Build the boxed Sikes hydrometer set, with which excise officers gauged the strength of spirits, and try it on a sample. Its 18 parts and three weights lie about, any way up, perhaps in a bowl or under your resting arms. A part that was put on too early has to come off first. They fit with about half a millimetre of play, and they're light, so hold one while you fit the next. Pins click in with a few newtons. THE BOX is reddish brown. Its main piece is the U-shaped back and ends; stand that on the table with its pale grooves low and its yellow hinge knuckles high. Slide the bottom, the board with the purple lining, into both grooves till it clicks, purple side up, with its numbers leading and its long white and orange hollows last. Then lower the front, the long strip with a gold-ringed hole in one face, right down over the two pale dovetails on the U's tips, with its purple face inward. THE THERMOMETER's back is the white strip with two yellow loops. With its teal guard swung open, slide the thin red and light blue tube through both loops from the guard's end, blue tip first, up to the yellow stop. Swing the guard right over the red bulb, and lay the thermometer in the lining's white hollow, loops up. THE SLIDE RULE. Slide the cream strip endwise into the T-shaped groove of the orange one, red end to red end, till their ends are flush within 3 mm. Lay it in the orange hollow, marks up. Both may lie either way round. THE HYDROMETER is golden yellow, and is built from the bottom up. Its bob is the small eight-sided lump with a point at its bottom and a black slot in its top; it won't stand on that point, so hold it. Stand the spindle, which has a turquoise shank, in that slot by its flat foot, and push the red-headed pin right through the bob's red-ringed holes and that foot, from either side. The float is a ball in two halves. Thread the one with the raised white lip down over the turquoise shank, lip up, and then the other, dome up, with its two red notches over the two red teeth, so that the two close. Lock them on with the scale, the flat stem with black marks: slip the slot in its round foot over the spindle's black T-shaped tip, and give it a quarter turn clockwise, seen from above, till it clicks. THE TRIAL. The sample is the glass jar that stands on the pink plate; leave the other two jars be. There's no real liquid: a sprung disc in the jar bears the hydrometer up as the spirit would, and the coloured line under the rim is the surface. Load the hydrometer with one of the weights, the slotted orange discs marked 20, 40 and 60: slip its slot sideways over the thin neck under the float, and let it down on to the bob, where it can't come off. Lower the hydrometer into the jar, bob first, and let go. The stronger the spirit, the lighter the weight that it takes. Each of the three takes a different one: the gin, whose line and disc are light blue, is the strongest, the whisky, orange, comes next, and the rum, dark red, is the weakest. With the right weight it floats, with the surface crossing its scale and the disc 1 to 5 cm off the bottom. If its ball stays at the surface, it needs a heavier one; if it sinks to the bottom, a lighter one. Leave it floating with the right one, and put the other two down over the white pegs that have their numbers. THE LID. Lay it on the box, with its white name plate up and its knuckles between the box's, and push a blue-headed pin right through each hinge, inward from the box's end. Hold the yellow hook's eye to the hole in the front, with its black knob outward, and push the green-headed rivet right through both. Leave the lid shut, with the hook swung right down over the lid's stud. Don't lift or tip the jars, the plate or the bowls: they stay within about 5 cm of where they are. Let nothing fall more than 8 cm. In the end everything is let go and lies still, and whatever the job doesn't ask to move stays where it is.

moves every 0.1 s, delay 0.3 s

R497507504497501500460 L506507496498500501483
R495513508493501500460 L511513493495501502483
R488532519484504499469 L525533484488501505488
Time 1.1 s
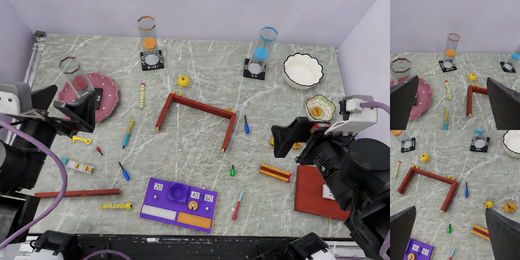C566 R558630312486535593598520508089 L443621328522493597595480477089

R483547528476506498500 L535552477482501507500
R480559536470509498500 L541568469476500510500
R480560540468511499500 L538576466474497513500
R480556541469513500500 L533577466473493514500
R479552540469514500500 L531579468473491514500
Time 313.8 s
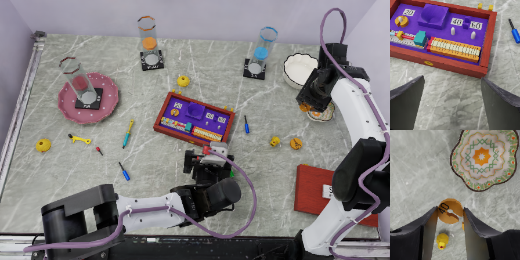C566 R589688356521590538589498455032 L517690320508527596600500491074

R405478495510451501490
R404479493510451502490
R404479491509451502490
R405482491508452503490
R406484492507452503490
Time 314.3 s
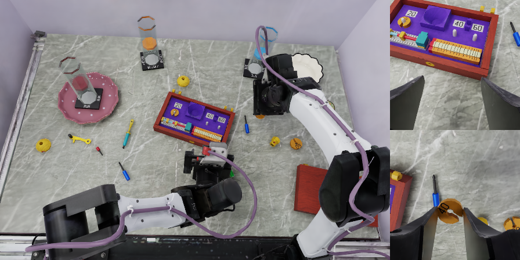C566 R554690352494590544599500514032 L517690320506526596600500493074

R423491498507461503490
R441497500507470503490
R465503503506482503490
R478505508506490504490
R486503510506495504490
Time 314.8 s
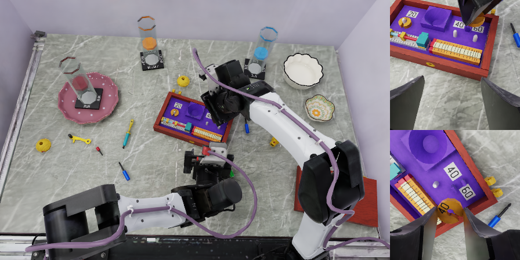C566 R522693346471589535577500563032 L517690320506526596600500494074

R490502507505497504490
R492497506504498504490
R492492506504498504490
R492490506504498503490
R493490504503498503490
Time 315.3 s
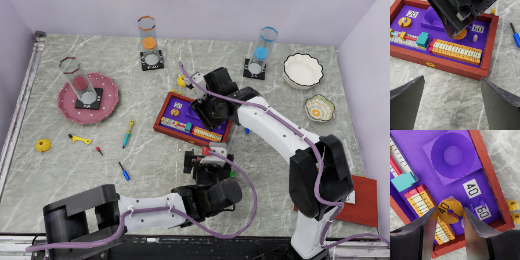C566 R519699347468588535573499569032 L517690320506526596600500494074

R493490504503499503490
R494490504503499503490
R494490503503499502490
R495491503502499502490
R497491502
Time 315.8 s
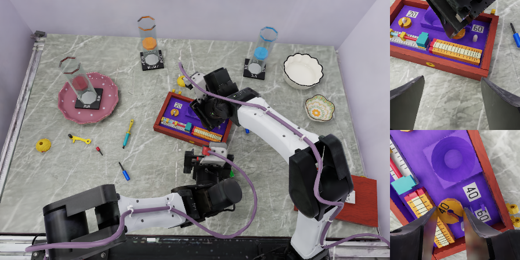C566 R518699348467587536572499569032 L517690320506526596600500494074

R498492503
R498492503
R498492503
R498492503
R498492503
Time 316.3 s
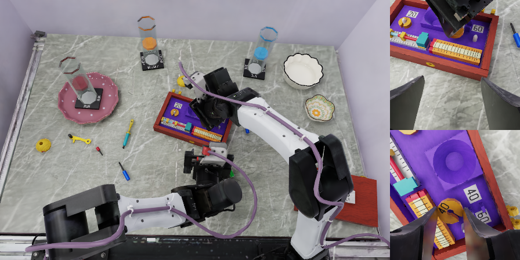C566 R518698348466587535572500570032 L517690320506526596600500494074

R499493503
R499495501
R500496500
R500497499
R501497500
R501497500
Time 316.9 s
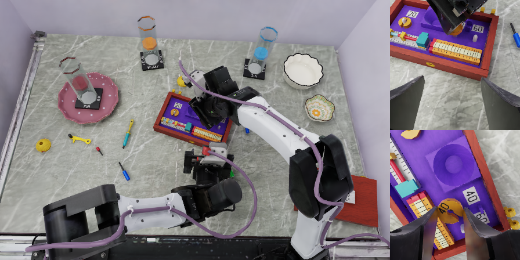C566 R517697349465586537572499570032 L517690320506526596600500494074

hold
hold
hold
R501501498
R501501498
R503502499498500499490
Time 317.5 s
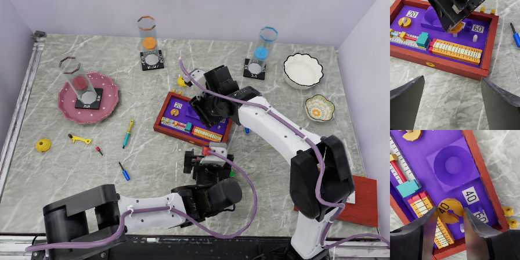C566 R517696349465586537572499570032 L517690320506526596600500494074

R505503499496501499490
R504505499496500499490
R503509499496500499490
R503512498496500499490
R503513498496500498490
R503513498497500498490
R502513498497500498490
R502513499497500499490
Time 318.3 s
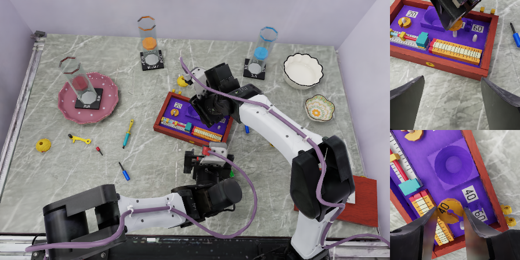C566 R517695349464586536571500570032 L517690320506526596600500493074

R502513498497501499490
R502513499497501499490
R502512499497501498490
R502511499
R502507499
hold
R501498500
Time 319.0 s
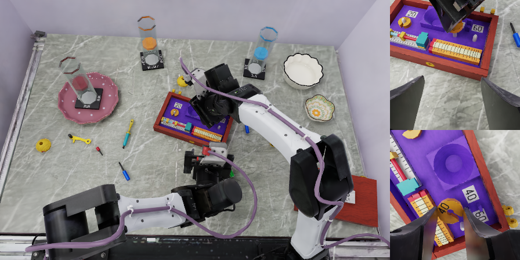C566 R518698349465587534571501570032 L517690320506526596600500493074

R501498500
R500498500
R500498500
R500498500
R500498500
hold
R500498500
hold
R500498500
R500498500
R500498500
R500498500
R500498500
R499500499501500500490
R498503498502499500490
R498503499
R499502499
R499502499
R499502499
R498504499
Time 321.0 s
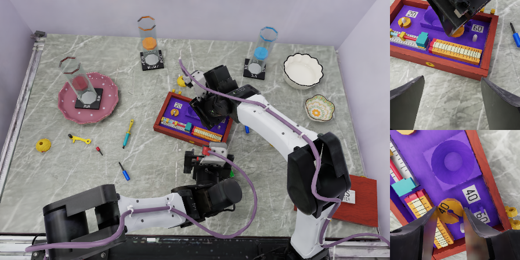C566 R518699348466588534572501570032 L517690320506526596600500493074

R498506499
R498507500
R498508499
R499507499
R499506499
R499505499
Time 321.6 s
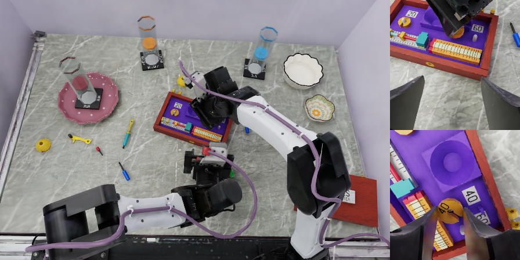C566 R518700349466587534572500570032 L517690320506526596600500493074

R499505499
R500505499
R500505499
R499504499
R499503499
R499502499
